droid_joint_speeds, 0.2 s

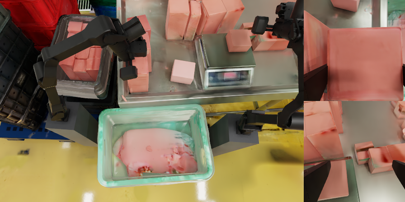R joints -1 73 85 -52 1 1, 355 -445 270, 77 -2 -64, -2 -100 0, 86. L joints -62 105 116 -83 5 19, 172 88 194, 7 -31 -95, -99 -16 -2, 83. Camera -246 -2 916, 35 1 -94, 7 -100 1

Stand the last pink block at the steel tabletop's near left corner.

[0.00, 0.00, 0.00, 0.00, 0.00, 0.00, 0.00, 0.00, 0.02, 0.03, -0.02, 0.01, 0.00, 0.00]
